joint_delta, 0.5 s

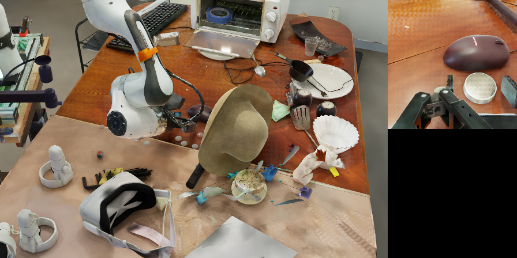R joints -18 61 -20 -96 96 108 29, 611 -195 28, 57 65 -51, 75 -66 -1, 64. Camera 560 -1400 1009, 5 76 -65, 100 -6 0

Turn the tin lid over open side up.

R499516512516519511500501
